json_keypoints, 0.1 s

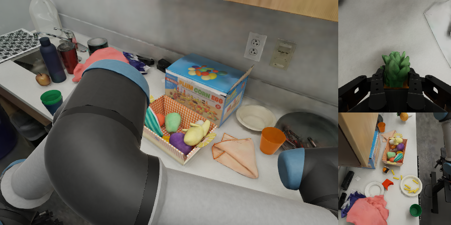R 564 -592 77, 18 -10 -98, -50 -86 -1, 34. Camera 105 -404 672, 60 43 -68, 58 -82 0
{"arm": {"points": [542.0, -580.4, 194.4, 577.1, -569.1, 77.1, 550.2, -615.4, 76.8]}}

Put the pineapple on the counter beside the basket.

{"arm": {"points": [543.9, -578.4, 193.4, 570.5, -581.7, 76.0, 560.5, -599.0, 75.9]}}
